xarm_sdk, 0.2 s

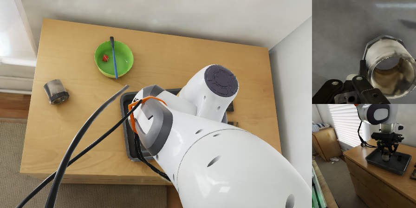R 503 -215 63, 0 0 -100, -20 98 0, 53. Camera 287 4 850, 32 -20 -93, 4 -97 23
arm.set_servo_cartesian([502.5, -215.4, 63.1, -179.7, 0.1, -168.7])
arm.set_gripper_position(508)

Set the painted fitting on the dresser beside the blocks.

arm.set_servo_cartesian([500.5, -227.1, 92.2, -180.1, 0.1, -169.2])
arm.set_gripper_position(125)
